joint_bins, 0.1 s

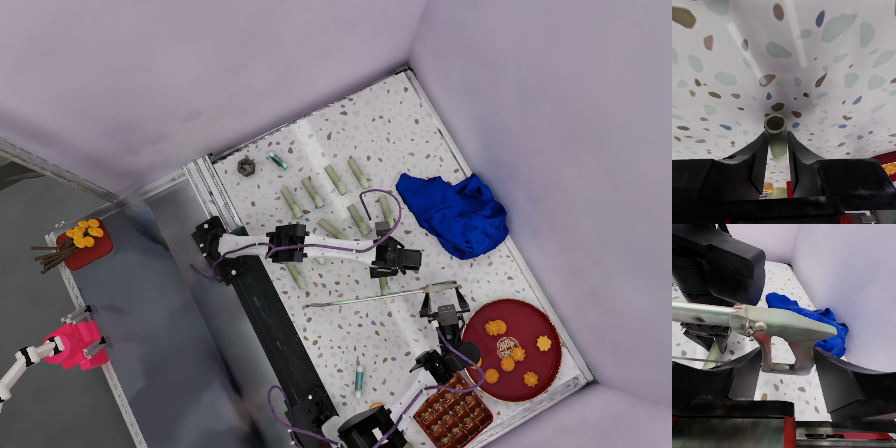R joints 2 108 66 30 -62 -27, 474 -144 187, 42 90 -10, 88 -38 28, 72. L joints -38 143 130 -74 -2 -102, 380 -25 34, 5 0 -100, 90 -42 4, 25. Camera 219 -13 1434, 9 13 -99, 84 -54 0

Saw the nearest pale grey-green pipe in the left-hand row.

128 131 126 132 128 128 87 128 130 129 128 128 128 0
